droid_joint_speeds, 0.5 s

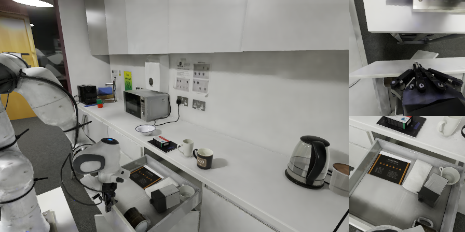R joints 12 -5 -37 -167 -11 156 -15, 284 -124 -77, -12 1 -99, -2 100 2, 1. Camera 83 -775 578, 65 70 -30, 74 -67 2

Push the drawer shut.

[0.10, 0.27, 0.14, 0.23, 0.68, 0.20, -0.41, 0.99]
